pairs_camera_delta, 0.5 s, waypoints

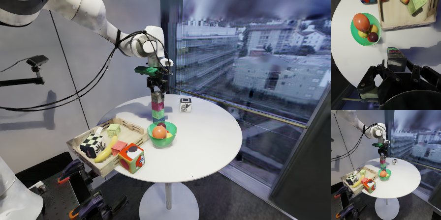R -45 -81 808, 2 88 47, -76 -30 58, 77. Camera 502, -1 -88 -47

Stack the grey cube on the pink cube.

position x=-6 y=-56 z=-36 rotation rx=+0.1 ry=-0.5 rz=+0.0 grip=-1
